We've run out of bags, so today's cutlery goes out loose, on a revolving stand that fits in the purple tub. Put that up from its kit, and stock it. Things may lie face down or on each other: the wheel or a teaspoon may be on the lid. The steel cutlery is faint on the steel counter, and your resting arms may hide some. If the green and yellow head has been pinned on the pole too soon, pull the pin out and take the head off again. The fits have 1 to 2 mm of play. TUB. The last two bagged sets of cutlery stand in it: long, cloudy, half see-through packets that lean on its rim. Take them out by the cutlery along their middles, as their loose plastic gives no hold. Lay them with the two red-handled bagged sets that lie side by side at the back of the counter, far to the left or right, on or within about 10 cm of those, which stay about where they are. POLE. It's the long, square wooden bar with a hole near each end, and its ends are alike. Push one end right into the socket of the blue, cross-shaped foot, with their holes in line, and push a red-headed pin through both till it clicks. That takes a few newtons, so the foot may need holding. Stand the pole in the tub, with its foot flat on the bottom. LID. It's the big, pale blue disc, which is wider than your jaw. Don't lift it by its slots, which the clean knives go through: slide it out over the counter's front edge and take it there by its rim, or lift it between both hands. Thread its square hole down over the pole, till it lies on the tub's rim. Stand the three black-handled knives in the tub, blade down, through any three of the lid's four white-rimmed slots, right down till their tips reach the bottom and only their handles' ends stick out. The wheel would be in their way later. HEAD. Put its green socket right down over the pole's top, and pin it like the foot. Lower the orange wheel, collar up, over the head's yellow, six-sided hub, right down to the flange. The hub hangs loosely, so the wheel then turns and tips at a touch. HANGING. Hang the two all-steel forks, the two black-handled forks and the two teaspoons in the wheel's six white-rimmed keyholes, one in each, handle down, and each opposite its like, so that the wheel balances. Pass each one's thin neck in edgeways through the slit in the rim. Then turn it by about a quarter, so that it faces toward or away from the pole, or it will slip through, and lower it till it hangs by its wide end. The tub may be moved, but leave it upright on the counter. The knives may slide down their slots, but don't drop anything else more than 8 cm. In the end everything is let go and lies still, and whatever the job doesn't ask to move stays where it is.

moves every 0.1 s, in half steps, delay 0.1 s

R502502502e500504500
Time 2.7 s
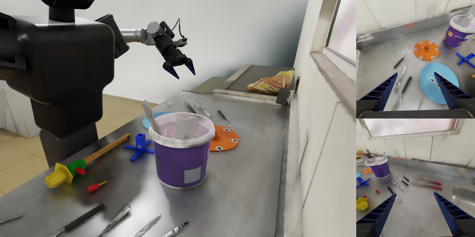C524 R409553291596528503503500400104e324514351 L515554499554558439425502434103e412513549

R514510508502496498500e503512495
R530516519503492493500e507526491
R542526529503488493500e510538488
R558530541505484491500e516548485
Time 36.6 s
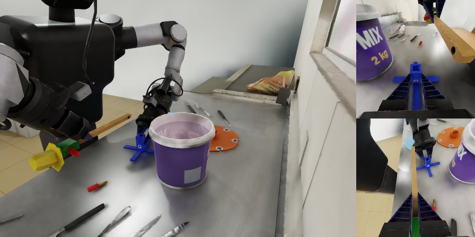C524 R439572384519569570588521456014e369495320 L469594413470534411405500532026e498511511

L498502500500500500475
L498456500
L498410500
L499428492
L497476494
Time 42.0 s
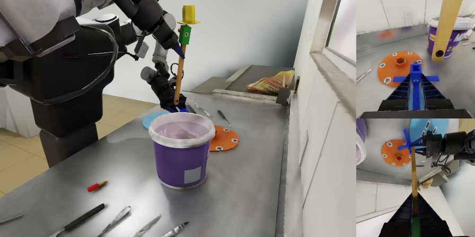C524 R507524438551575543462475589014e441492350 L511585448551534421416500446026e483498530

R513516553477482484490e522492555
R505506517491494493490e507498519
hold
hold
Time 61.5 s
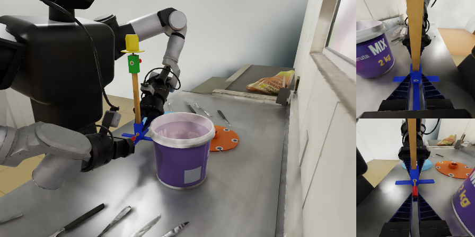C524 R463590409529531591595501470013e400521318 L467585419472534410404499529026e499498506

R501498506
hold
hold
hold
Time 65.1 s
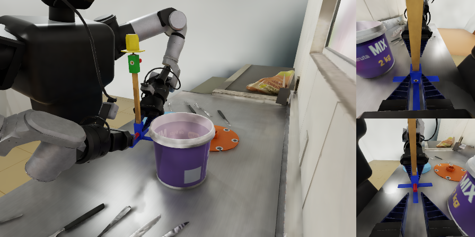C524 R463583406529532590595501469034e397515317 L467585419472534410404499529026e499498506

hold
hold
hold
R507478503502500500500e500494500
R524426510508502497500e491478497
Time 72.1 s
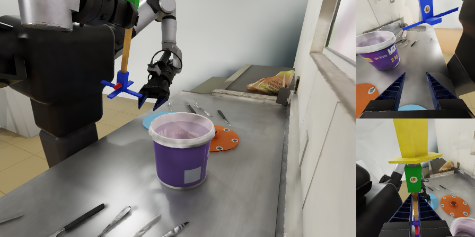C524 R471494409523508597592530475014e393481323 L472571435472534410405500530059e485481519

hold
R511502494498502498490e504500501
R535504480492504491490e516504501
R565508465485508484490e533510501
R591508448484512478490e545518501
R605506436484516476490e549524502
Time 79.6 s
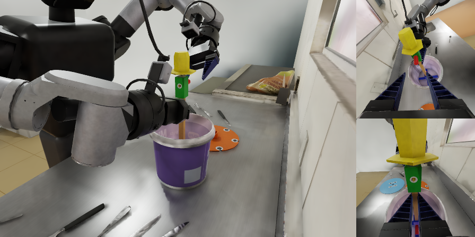C524 R506549387545518587589499454014e411512321 L513534397473542414416534543054e487468494

L482498475500498498487
L489498482
L489498482
L488500478500498498500
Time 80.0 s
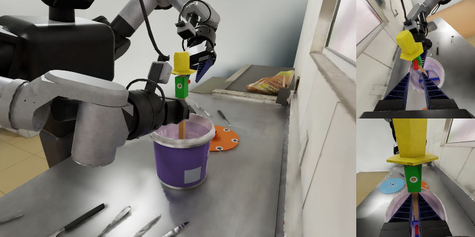C524 R506549387545518587589499454014e411512321 L511534393475543413416535542036e486467493

L489500486
L490498488
L491498481
L492500487
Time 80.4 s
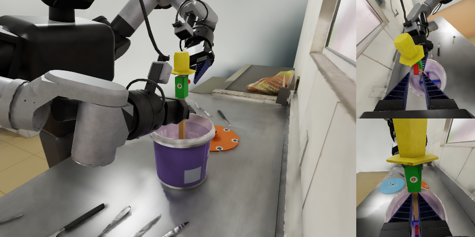C524 R506549387545518587589499454014e411512321 L509534390476543413416535541036e486466492

L497502496500500500464
L500502500500498500464
L498500500500500500479
L498500500500500500486
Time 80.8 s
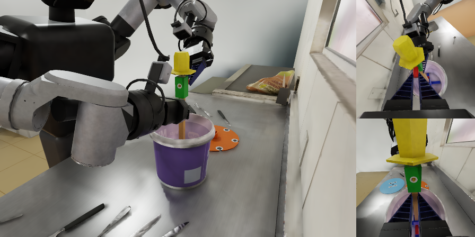C524 R506549386545518587589500454014e411512321 L508534389476543413416535541014e486466491

L500500500500500500486
L500500500500500500486
L501500504
L503500508
L506500511
L509500515
L511500516
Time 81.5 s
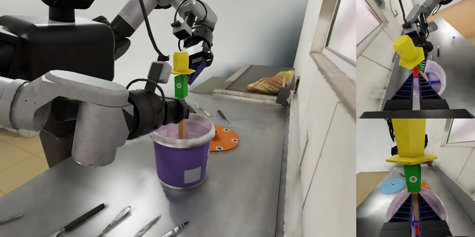C524 R506549387545518588589500455014e411512321 L508534390475543413416535541014e486466492

R502502498 L511500516
R502502498 L511500514
R502504498 L508500513
R502504498 L508500511
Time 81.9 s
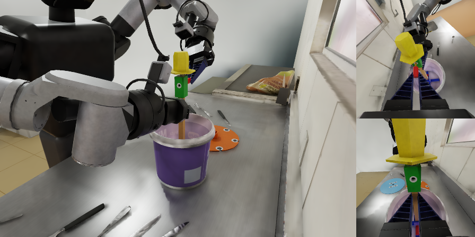C524 R506549387545518588589500455014e411512321 L510534393476543413416535541014e486466494

R500502498 L506500509
L506498509
L508498509
L505498507
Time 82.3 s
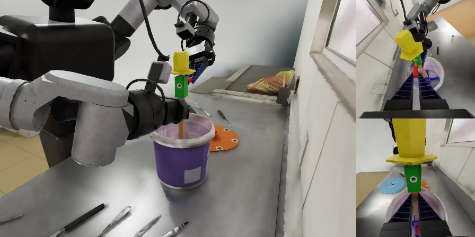C524 R506549387545518588589500454014e411512321 L511534395476543413416535541014e486467495

L505498507
L505498505
L505498505
L505498507
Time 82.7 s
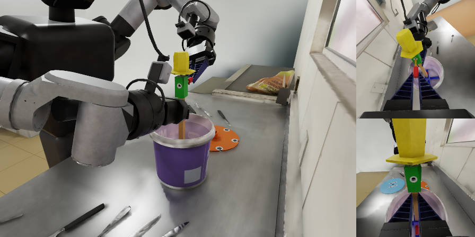C524 R506549387545518588589500454014e411512321 L511534396476543413416535541014e486467495

L505498507
L507498507
L507498507
L505498507
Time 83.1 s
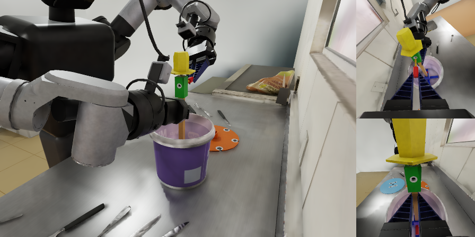C524 R506549387545518588589500454014e411512321 L512534397476543413416535541014e486467496

L505498507
L505498503
L504498501
hold
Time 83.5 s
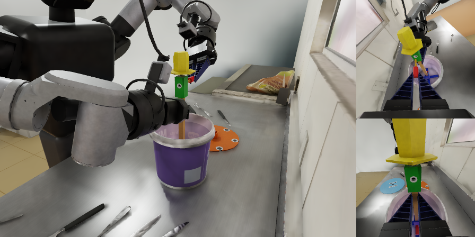C524 R506549387545518588589500454014e411512321 L512534398476543413416535541014e486468497

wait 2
L471564566507504517490e509520529
L384658680517512550490e518560582
L404626642513508540490e513548563
L409570595506504534490e503534544
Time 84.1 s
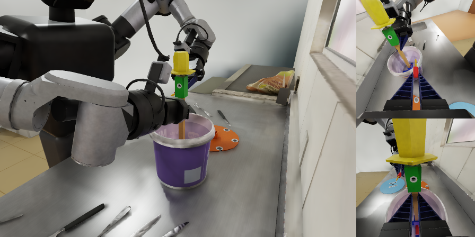C524 R506549387545518588589500454014e411512321 L501552419464543417413517547014e488473505

L441530548501506520490e500520526
L477518522502500510490
L499496496
hold
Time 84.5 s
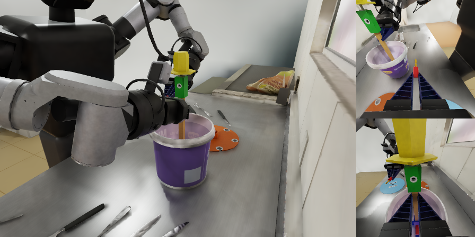C524 R506549387545518588589500454014e411512321 L491559428457539419413506549014e488477510

hold
hold
L497510494e503502495
L491534481506500497490e514508485
L476566466513500496490e524518474
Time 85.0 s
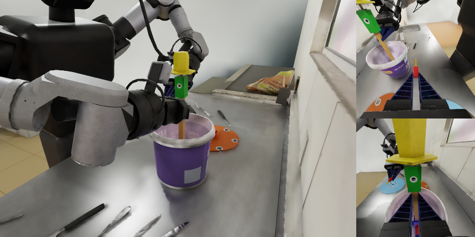C524 R506549387545518588589500454014e411512321 L491561426458540419413507549014e489478509

L457588452515504495490e532532464
L439600451516506497490e540546459
L423600454516504499490e540556459
L412592460514506502490e534560464
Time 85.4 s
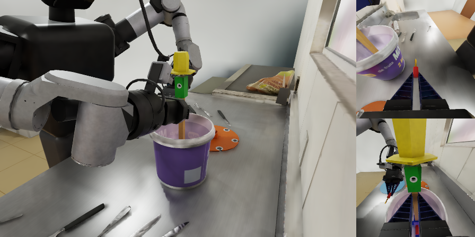C524 R506549387545518588589500454014e411512321 L482580417458552425414505551014e495485502

L411574466512506502490e529562469
L427552476509504503490e519552479
L449528486505504503490e512534488
L479510495e505514495
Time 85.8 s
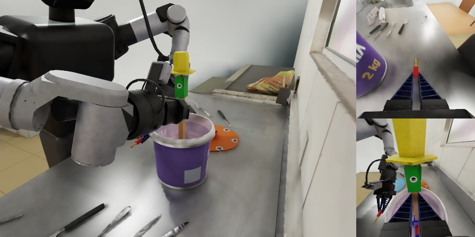C524 R506549387545518588589500454014e411512321 L467594411456557431416500554014e501495497

L494502499
hold
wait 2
L500510500
L500520500
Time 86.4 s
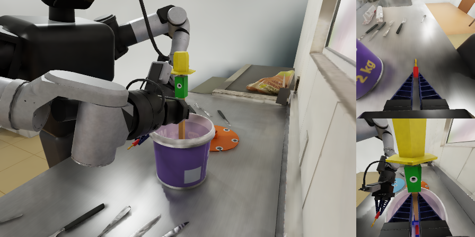C524 R506549387545518588589500454014e411512321 L465595411455557432416500555014e501497496

L502524500
L502526500
L502526500
L502524500
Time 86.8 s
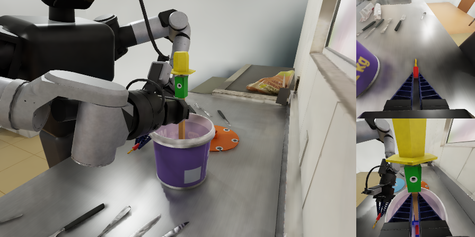C524 R506549387545518588589500454014e411512321 L465600411455557432416500555014e502502496

L502514500500498500521
L502506500500498500521
L502500500500500500516
hold
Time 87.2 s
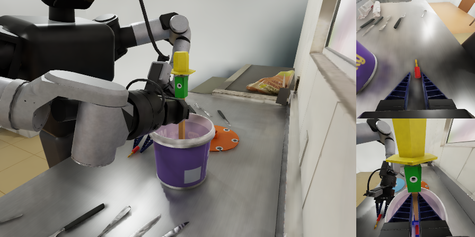C524 R506549387545518588589500454014e411512321 L465602411455557432416499555033e502504496

hold
hold
hold
L500460500
L500420500
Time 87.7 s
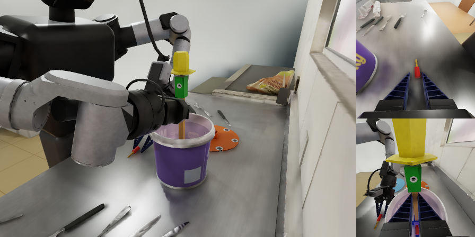C524 R506549387545518588589500454014e411512321 L465601411455558432416499554034e502502496

L498402498
L498404500
L498444500
L498484500
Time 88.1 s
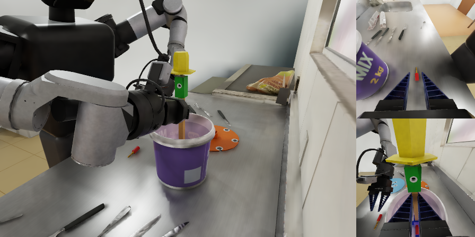C524 R506549387545518588589500454014e411512321 L466584411455558432416499554034e498487498

hold
hold
hold
L512488498496500501500e497496507
L542460499490498500500e487484520
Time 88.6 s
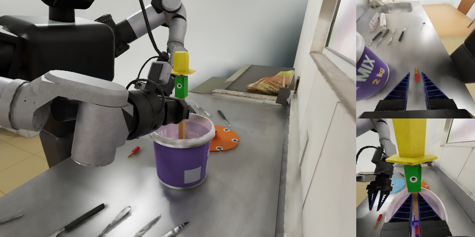C524 R506549387545518588589500454014e411512321 L465582411455557431416500555034e496485499

L574428506486498498500e476472537
L585410522486502498500e468468548
L577412538490504500500e466474548
L560430545494504499500e471482542
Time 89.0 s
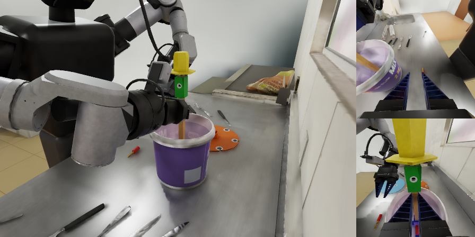C524 R506549387545518588589500454014e411512321 L478566414453550427417503556034e492480506

L538458534e480490528
L516484513e492496512
L504496501
hold
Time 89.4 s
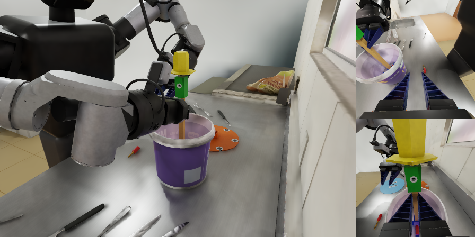C524 R506549387545518588589500454014e411512321 L485559420452549427418505557034e488478511

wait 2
L509494494500498502500e503498493
L533480478499494504500e509498480
L559462455495490507500e516498465
L576446436490486510500e520502452
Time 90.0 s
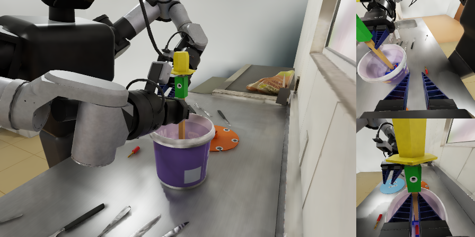C524 R506549387545518588589500454014e411512321 L489555416453547425416503554034e489478508

L582430423486486511500e524504447
L577422418484488511500e521508446
L564420422480490512500e520510450
L547434439481492509500e515510459
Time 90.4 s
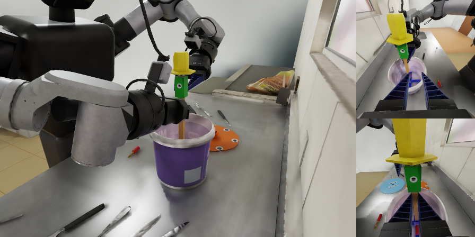C524 R506549387545518587589500454014e411512321 L503542402457536417411501546034e493478499

L528460463489496504500e508508476
L510486486e504504489
L502498498
hold
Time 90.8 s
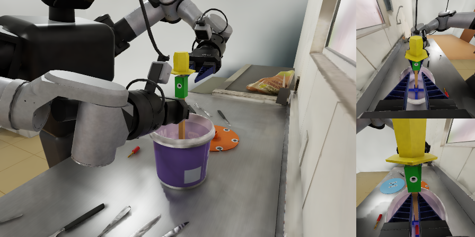C524 R506549387545518587589500454014e411512321 L510532394459526413410502543034e495480493

hold
hold
L494502489500500500516
L488506478500500500516
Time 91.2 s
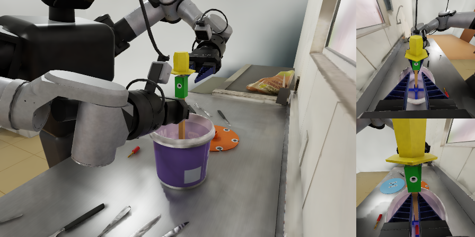C524 R506549387545518587589500454014e411512321 L510533393459526413410501543038e495480493

L483508474500502500508
L486508480
L488508480
L488510478
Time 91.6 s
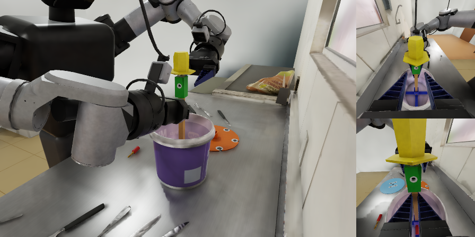C524 R506549387545518587589500454014e411512321 L508534389458526413410502544049e495480490

L488508480
L489508484
L489508482
L489508482
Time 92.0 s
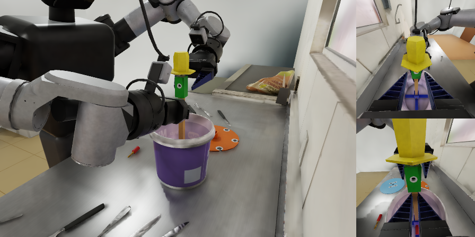C524 R506549387545518587589500454014e411512321 L505535384458526413410502544049e496480488

L489508482
L494506489502500502460
L498504498502500502460
L500502500500500500465
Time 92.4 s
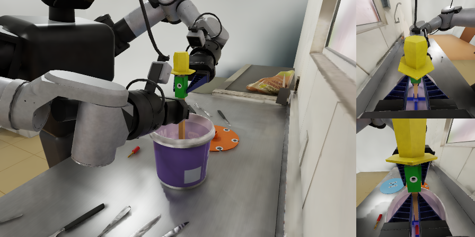C524 R506549387545518588589500454014e411512321 L504536381458526413410501544030e496480486

L500500500500500500475
L500500502500500500475
L500500502500500500475
L500484500
L500468500
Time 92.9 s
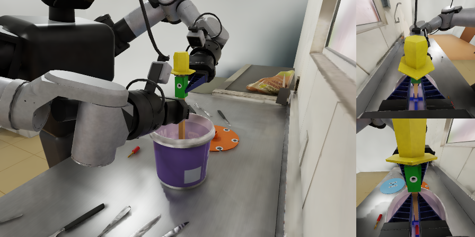C524 R506549387545518588589500454014e411512321 L504536381458527413410501544026e496480486

L500458500
L500460500
L500460500
L500458500
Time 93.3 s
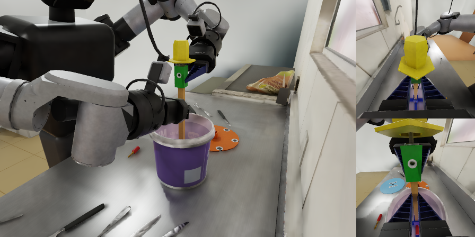C524 R506549387545518588589500454014e411512321 L503529381458527413410500544026e494477487

L500452500
L500448500
L502468500
L502490500
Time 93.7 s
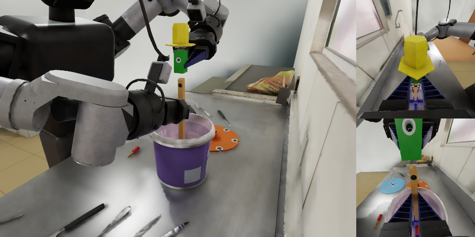C524 R506549387545518588589500454014e411512321 L503519381458526413410501544026e492473488

hold
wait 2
L491502516498506498490e500502512
L463508557491520493490e502508536
L430512599482536489490e500518563
